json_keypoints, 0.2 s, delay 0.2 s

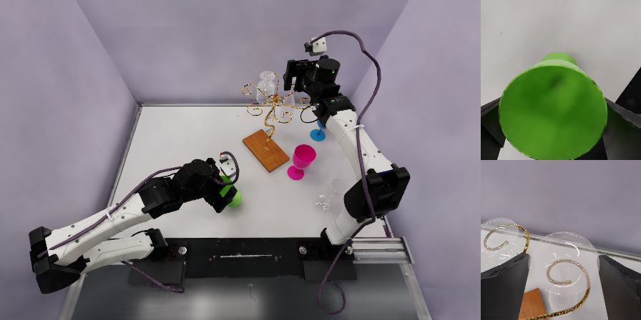R 530 -191 372, 97 20 -14, 21 -98 0, 69. L 167 64 199, 46 -61 -65, -81 -59 -1, 82. Camera -110 10 853, 51 0 -86, 0 -100 0
{"right": {"points": [413.2, -215.0, 388.1, 520.4, -146.9, 371.9, 538.7, -234.3, 371.9]}, "left": {"points": [112.6, 137.7, 276.6, 126.1, 34.2, 198.4, 208.6, 94.3, 199.8]}}

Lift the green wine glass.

{"right": {"points": [413.4, -215.2, 380.7, 518.5, -139.3, 361.8, 540.1, -242.4, 361.5]}, "left": {"points": [105.8, 90.3, 339.1, 130.6, -34.3, 332.0, 203.3, 8.9, 332.5]}}
